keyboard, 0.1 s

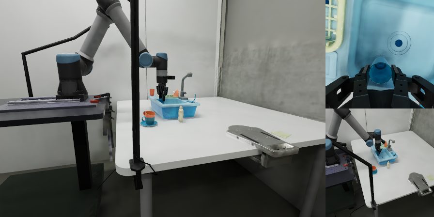R -4 179 1086, 1 100 0, 47 0 -88, 37. Camera 290, 0 23 97, 100 -1 0

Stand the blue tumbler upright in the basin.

> f1 x32
